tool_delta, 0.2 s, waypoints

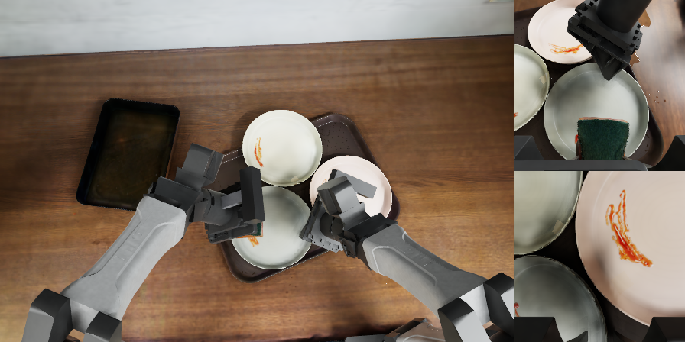R 122 905 199, -23 90 36, 90 34 -27, 28. L -31 828 212, 63 77 5, 8 -1 -100, 44. Camera 926, 1 93 36, 100 -1 0

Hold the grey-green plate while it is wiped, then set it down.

R501500495499500500497 L500500500500500500456
